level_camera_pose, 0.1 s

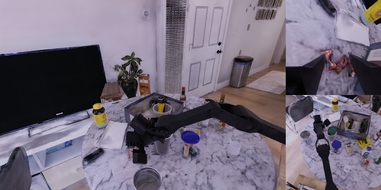R -73 517 509, -54 73 42, 4 -47 88, 52. Camera 582, -2 43 90, 100 5 0
R482629377446573542504453588052

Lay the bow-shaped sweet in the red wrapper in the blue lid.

R482632377446573542504453588052
